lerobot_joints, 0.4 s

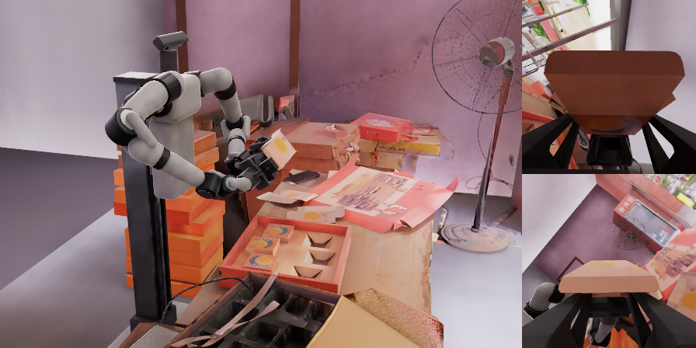R joints -31 78 -63 -118 106 -5 -64, 379 -96 273, 32 89 34, 63 7 -77, 48. L joints -8 48 -69 -127 82 -50 -26, 375 -21 278, 71 -46 53, -63 -7 77, 80. Camera 906 -1661 824, -32 88 -34, 94 34 0
{"right_j1.pos": -31.3, "right_j2.pos": 78.5, "right_j3.pos": -63.2, "right_j4.pos": -118.2, "right_j5.pos": 106.0, "right_j6.pos": -4.8, "right_j7.pos": -63.6, "right_grip.pos": 53, "left_j1.pos": -8.1, "left_j2.pos": 47.5, "left_j3.pos": -69.0, "left_j4.pos": -126.8, "left_j5.pos": 81.8, "left_j6.pos": -50.1, "left_j7.pos": -26.1, "left_grip.pos": 88}

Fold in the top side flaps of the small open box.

{"right_j1.pos": -31.5, "right_j2.pos": 77.6, "right_j3.pos": -63.2, "right_j4.pos": -118.9, "right_j5.pos": 105.7, "right_j6.pos": -5.2, "right_j7.pos": -62.2, "right_grip.pos": 53, "left_j1.pos": -8.1, "left_j2.pos": 47.5, "left_j3.pos": -69.1, "left_j4.pos": -126.8, "left_j5.pos": 81.8, "left_j6.pos": -50.1, "left_j7.pos": -26.1, "left_grip.pos": 85}
